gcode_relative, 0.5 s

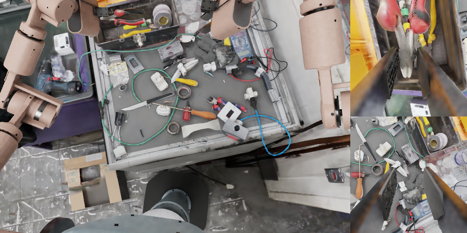R 626 -64 308, 17 44 -88, 99 -6 16, 32. L 712 296 169, 42 -17 -89, -90 -12 -41, 22. Camera 187 -58 949, 23 7 -97, 12 -99 -5

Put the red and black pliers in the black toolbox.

T1 G91 G1 X0.0 Y0.0 Z0.0 A0.0 B0.0 C0.0 S31.7
T2 G91 G1 X3.0 Y0.2 Z-13.6 A3.5 B0.8 C-0.3 S0.0
